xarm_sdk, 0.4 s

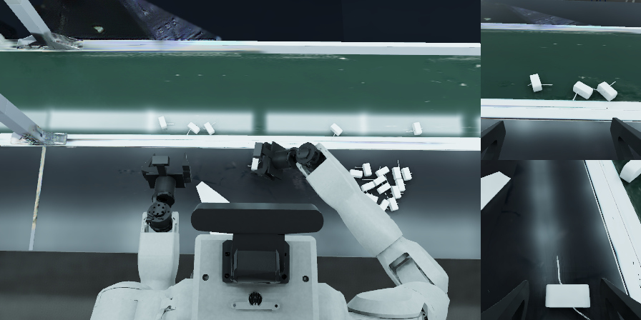R 462 -3 34, 10 75 -65, 99 -13 0, 60. L 443 254 129, 93 2 -36, 3 -100 2, 90. Camera 43 16 1327, 31 2 -95, 3 -100 -1
right.set_servo_cartesian([462.5, -3.0, 34.0, -179.8, -49.2, 82.3])
right.set_gripper_position(568)
left.set_servo_cartesian([443.3, 253.5, 129.0, 177.0, -69.1, 4.6])
left.set_gripper_position(846)

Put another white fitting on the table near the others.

right.set_servo_cartesian([493.2, -61.3, 79.1, -180.8, -40.6, 93.0])
right.set_gripper_position(574)
left.set_servo_cartesian([443.4, 251.5, 128.0, 177.0, -69.1, 4.6])
left.set_gripper_position(845)
